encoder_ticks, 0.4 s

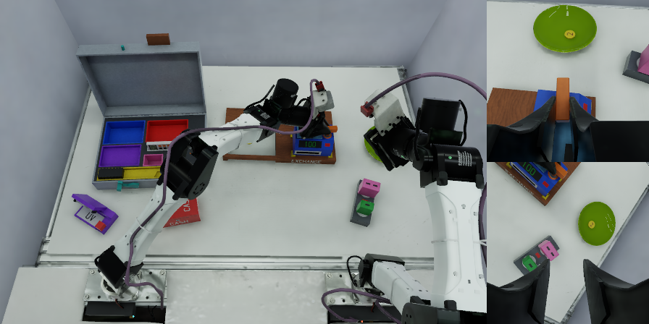R joints -6 58 70 -58 -16 -44, 263 -309 296, 69 20 -69, 57 -75 35, 36. L joints -42 151 126 4 42 14, 429 -232 124, 6 -96 -27, -100 -7 2, 14. Camera -166 6 976, 49 0 -87, 1 -100 0
1984,2703,2850,1390,1870,1546,36,1565,3763,3477,2092,2523,2203,14

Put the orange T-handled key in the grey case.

1984,2703,2850,1390,1870,1546,37,1565,3748,3474,2086,2522,2203,0
